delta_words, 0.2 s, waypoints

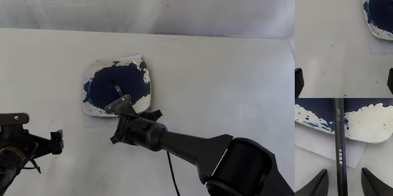R -27 683 341, 6 88 47, 86 -29 42, 39. L -282 573 259, -2 71 70, 100 0 3, 99. Camera 711, 0 84 55, 100 0 0

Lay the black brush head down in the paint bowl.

R left 3 down 4 tipleft 1 close 6 L right 0 open 1
